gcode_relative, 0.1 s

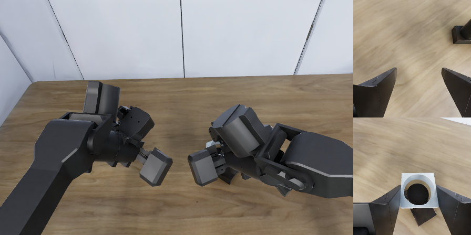R 252 8 92, 64 32 -69, 44 -90 -1, 41. L 247 174 87, 46 -34 -82, -60 -80 0, 64. Camera -62 65 551, 67 8 -74, 4 -100 -6

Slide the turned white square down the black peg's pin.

T1 G91 G1 X-0.3 Y0.4 Z-2.3 A-0.1 B0.0 C-0.1 S0.0
T2 G91 G1 X0.0 Y0.0 Z0.0 A0.0 B0.0 C0.0 S64.3
